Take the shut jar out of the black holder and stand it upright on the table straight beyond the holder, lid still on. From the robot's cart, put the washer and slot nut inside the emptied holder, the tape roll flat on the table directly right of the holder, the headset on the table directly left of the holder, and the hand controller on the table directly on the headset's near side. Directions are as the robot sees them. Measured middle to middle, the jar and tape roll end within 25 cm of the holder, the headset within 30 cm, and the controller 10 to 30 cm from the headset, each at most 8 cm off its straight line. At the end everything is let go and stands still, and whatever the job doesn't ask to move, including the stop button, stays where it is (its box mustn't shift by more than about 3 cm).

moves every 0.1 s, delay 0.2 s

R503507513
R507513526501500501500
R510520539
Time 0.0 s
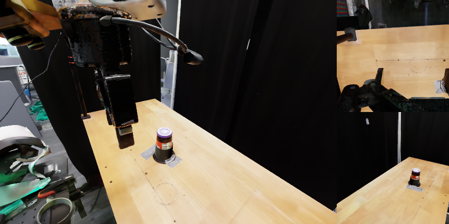C527 R478540298508599489448513585088e363452263

R510518536502500501500
R512519538503501502500
R515518540503501502500
R516518545503501502500
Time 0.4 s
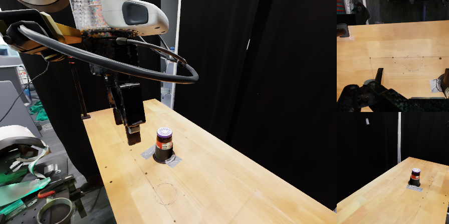C527 R480546307507599490447512584088e369450265

R514514538503501502500
R515516540503501502500
R516517541503501502500
R516518546503501502500
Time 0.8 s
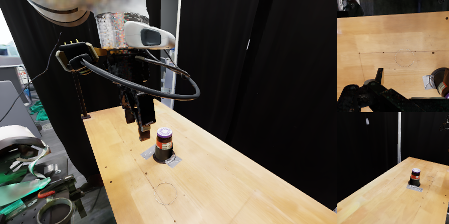C527 R483551317505600492447510584088e377448270

R514515539
R514516540
R515517542503501501500
R516519546503501502500
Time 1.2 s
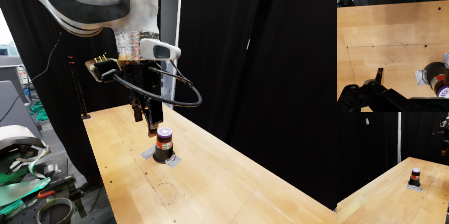C527 R485556326504600493447508584088e385447274

R514516539503501502500
R514517540503501502500
R515518542503502502500
R516520547503502502500
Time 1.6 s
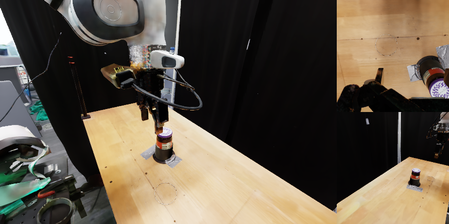C527 R488561336503600495446506584088e393447280

R514516540503501501500
R514518541503501501500
R514519542503501502500
R515520544503501502500
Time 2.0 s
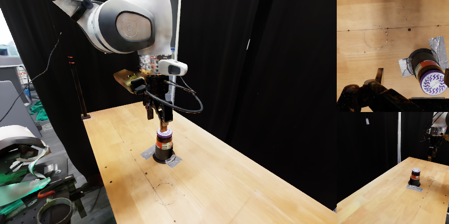C527 R491566347502600497446504584088e401449286

R513517539502501502500
R513517536
R511516532
R510514529
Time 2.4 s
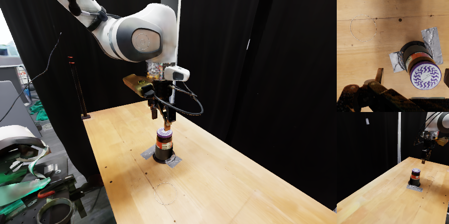C527 R494572357500600498446502584088e409451292

R509512526
R508509522
R508507519
R507505516
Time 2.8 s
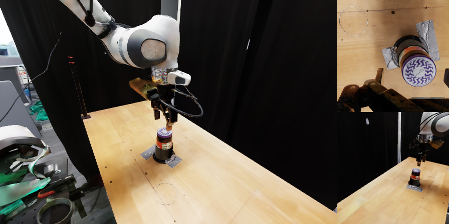C527 R495576363500600498446501584088e414454297

R506505515
R506505514
R506505514
R505504512
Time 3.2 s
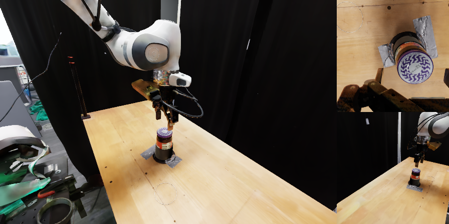C527 R496578366499600498446501584088e416456299

R505502510
R504501507
R504500506
R503499505
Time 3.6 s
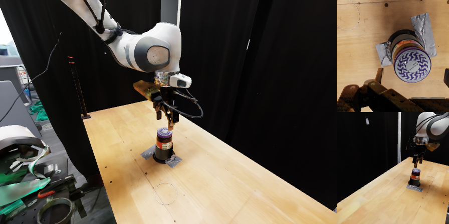C527 R497579368499600499446501584088e418457300

R503499505
R503499504
R502500503
R501501502
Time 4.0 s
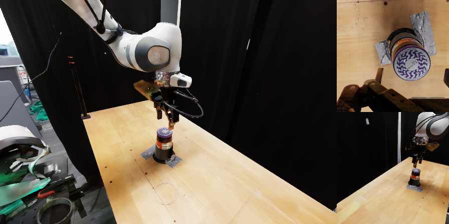C527 R497579369499600499447501585088e418457300

hold
hold
hold
hold
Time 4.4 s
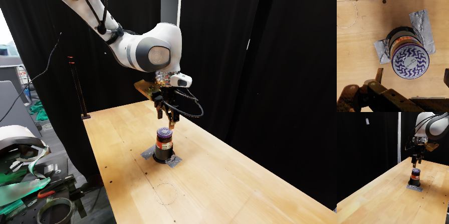C527 R498579370500600499447500585088e419458301

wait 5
R500514499
R500529500
R500534500
R499543499500500500500
R499547499
R499540498
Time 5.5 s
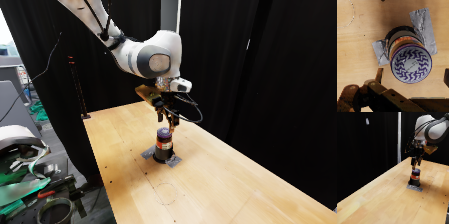C527 R498585371500600500447500585088e421459303

R499527498500500500460
R499513497500500499460
R500503497500500499460
R500499497500500499460
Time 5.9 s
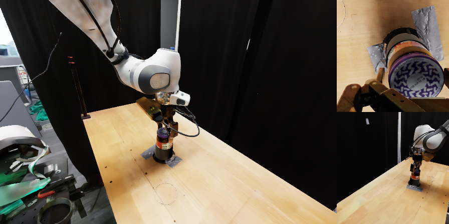C527 R498597371499600500447499585075e426463306

R498499497500500499460
R498499497500500499460
R498499497500500499460
R498499497
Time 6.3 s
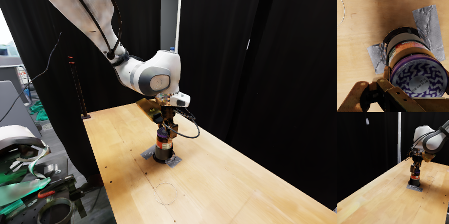C527 R498597371499600500447500585071e426463306

R499498497
R499499497
R499499498
R499488498
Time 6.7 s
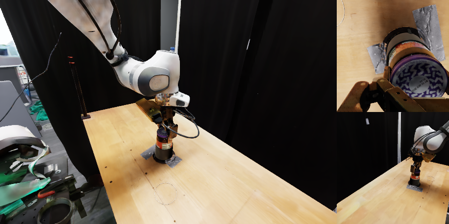C527 R498597371500600500447500585071e426463306

R499477498
R499460498
R499444499
R499432498
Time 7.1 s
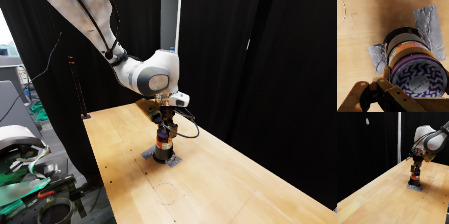C527 R498596371501600501447500585071e425462306

R499426499
R499442499
R499461500
R499479500499500503490
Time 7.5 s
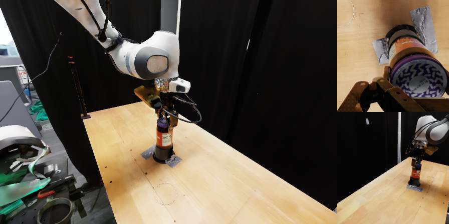C527 R498582371502600500447501585071e419458302

R499489501499500503490
R500492502499500503490
R501492503500500503490
R501492504
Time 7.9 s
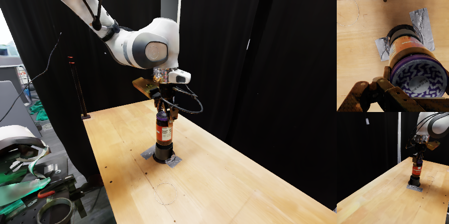C527 R498576370502600500447501585071e416456299

R502492504
R502495504
R501498503
hold
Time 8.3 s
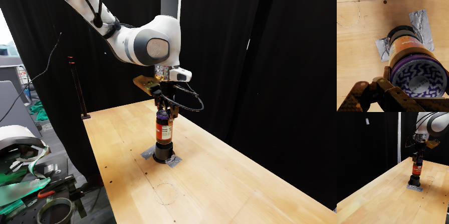C527 R498574370501600499448501585071e416456299

R500503500
R499503500
R499503500
R499502501
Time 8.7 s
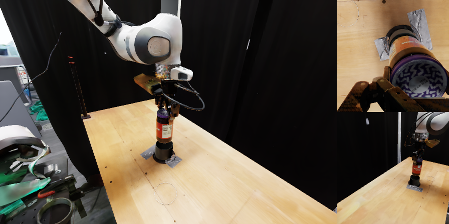C527 R498574370500600500447500585071e416456299

hold
hold
hold
hold
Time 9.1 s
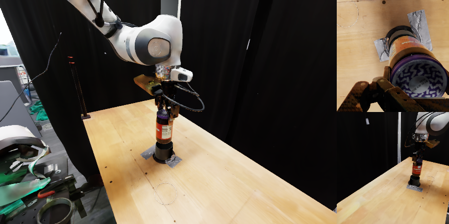C527 R498574370499600500447500585071e417456300

hold
R513499510
R524499520
R533500527
R538502531
R541504533
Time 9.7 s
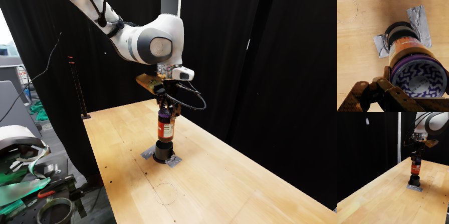C527 R500573373500600501447499585071e418457301

R540504532
R541507533
R542511533
R540513532
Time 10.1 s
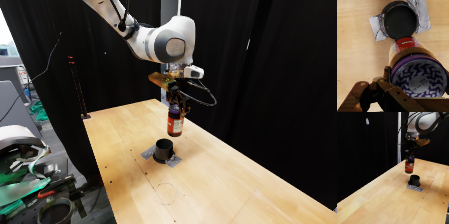C527 R512573382500600502447498585071e427465307

R535525528
R530535524
R524541519497499500490
R517541513497499500490
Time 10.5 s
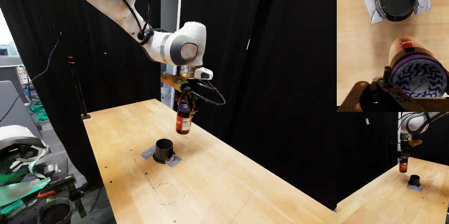C527 R522578390500600503448497585071e435474313

R511536509497499499490
R508529506497499498490
R506523504497499497490
R506518504498499497490
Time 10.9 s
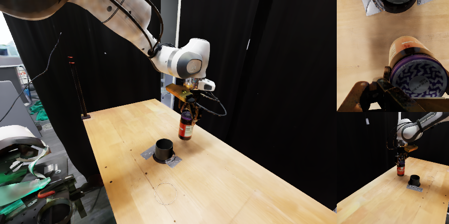C527 R525590393497600502448497585071e440482317

R506515503498499496490
R506514502498499496490
R506513502498499496490
R506511501498499496490
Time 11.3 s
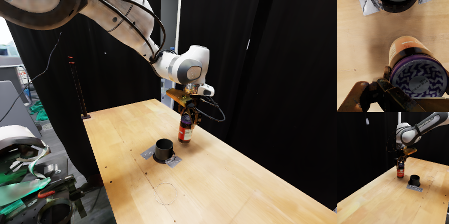C527 R525593393496600502448497585071e442485318

R506511501498499496490
R506512501498499496490
R506510501498499496517
R506508501498499496517
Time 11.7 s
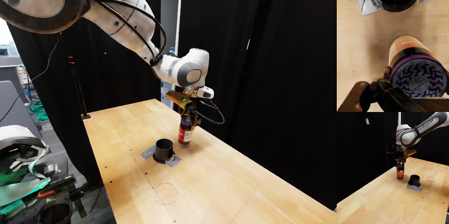C527 R525596393496600502448497585071e442486319

R506505501498499496517
R505505500498499496511
R502508498497499497500
R500510497
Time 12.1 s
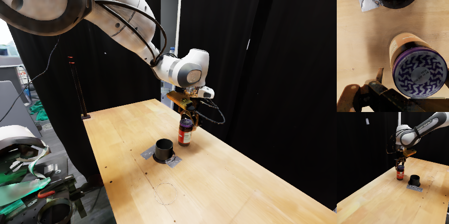C527 R526596394498600502448497585087e442486319

R499509497
R499506498
R499503498
hold
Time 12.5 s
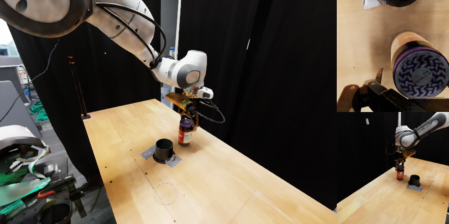C527 R526598394500600500446500584088e442487320

R499498499
R499498499
R499498499
R499498499
R499498499
R499498499
R499498499
R499498499
R499498499
R498499499
R498499499
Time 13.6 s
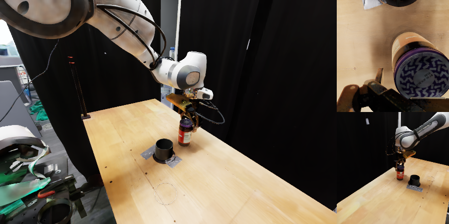C527 R527598394500600499447501585088e442487320

R498500499
hold
hold
hold
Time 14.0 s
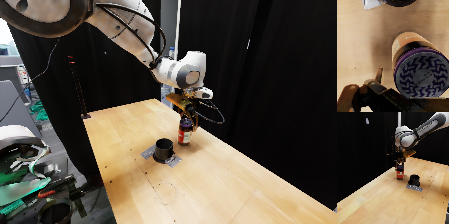C527 R526598394500600499447501585088e442487320

R496483498
R494467497
R479451491500498504500
R464442484499495507500
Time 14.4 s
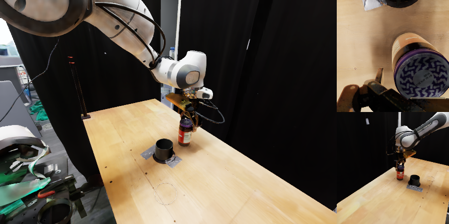C527 R526596394501600500447501585088e441484319

R452452479498492510500
R446465477498490512500
R443478477499490513500
R456490483500492511500
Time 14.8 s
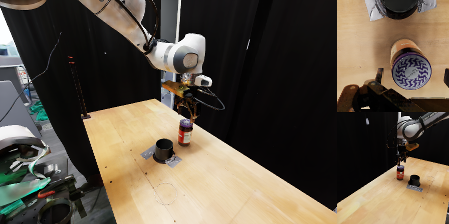C527 R520582390498600498444500583088e437477316

R457492484500492511500
R456491484500491512500
R451488483500490513500
R461488487500492511500
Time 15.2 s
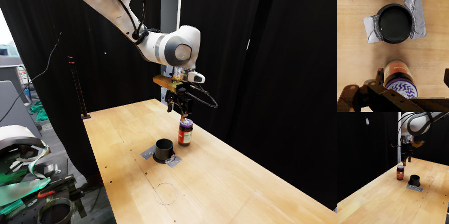C527 R507579385490599495438497578088e431469311

R460486487500492511500
R458486486501491511500
R453485484501490513500
R463487488501492510500
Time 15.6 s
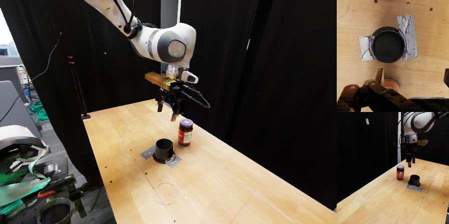C527 R496576380481598492433493574088e428465308

R462486488501492510500
R459485487501491511500
R453484486501490513500
R463486489501492511500
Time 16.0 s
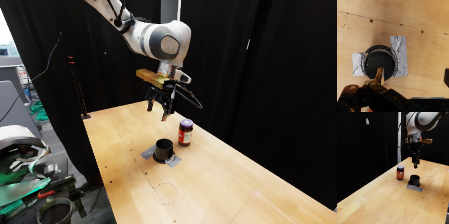C527 R484574375473596489427488568088e423461305

R462485489501492510500
R460484488501492511500
R455483487501491512500
R464485491502493510500
